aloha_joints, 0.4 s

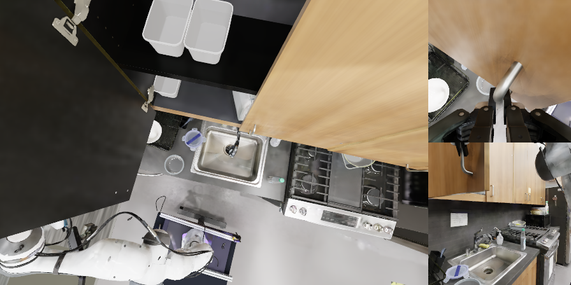R joints 35 20 60 -59 -60 43 116, 288 402 610, 42 -53 -74, -80 -60 -1, 11. Camera 460 -4 1379, 18 5 -98, 27 -96 0
[0.619, 0.351, 1.040, -1.036, -1.053, 0.758, 2.021, 0.12]

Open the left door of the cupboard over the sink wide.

[0.655, 0.391, 1.025, -0.943, -1.059, 0.715, 2.030, 0.33]
